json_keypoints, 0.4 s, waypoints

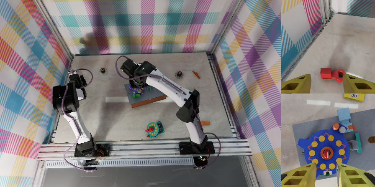R 329 27 210, 42 5 -91, 9 -100 -1, 24. L 494 470 55, 82 40 -39, 41 -91 -8, 37. Camera -162 21 959, 49 -1 -87, -2 -100 -1
{"right": {"points": [279.0, 21.3, 319.1, 327.2, 49.0, 210.5, 331.1, 4.9, 210.0]}, "left": {"points": [394.9, 421.5, 102.2, 505.5, 444.0, 52.6, 482.2, 496.1, 57.2]}}

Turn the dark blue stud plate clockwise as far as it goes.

{"right": {"points": [285.7, 23.7, 295.9, 333.1, 50.9, 186.8, 337.2, 7.6, 186.5]}, "left": {"points": [400.6, 431.0, 79.2, 511.4, 452.8, 30.3, 489.7, 502.5, 33.5]}}
